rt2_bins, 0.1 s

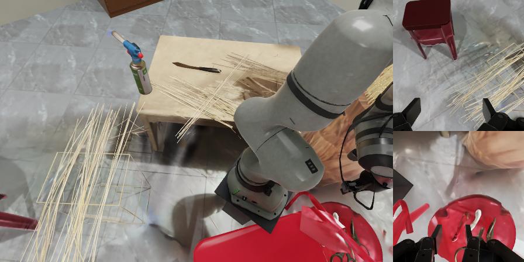R -318 -509 429, 0 0 -100, -75 -66 0, 37. L 347 368 801, 48 0 -88, 0 -100 0, 88. Camera 5 -2 1219, 31 -40 -86, -79 -61 0

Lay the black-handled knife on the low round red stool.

0 149 118 133 127 127 137 147 128 128 128 128 128 128 0
